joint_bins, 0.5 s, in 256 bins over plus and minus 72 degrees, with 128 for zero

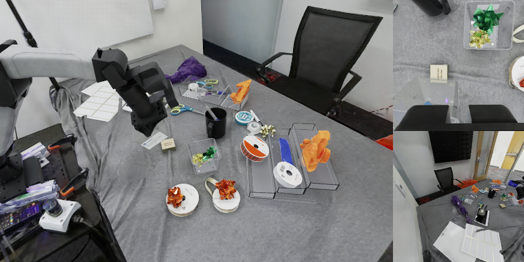R joints -29 129 120 -65 -10 -7, 415 -205 156, 32 1 -95, -34 -93 -13, 1. Camera 269 -727 623, 40 63 -67, 81 -58 -6

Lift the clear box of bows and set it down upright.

119 135 126 116 129 132 0
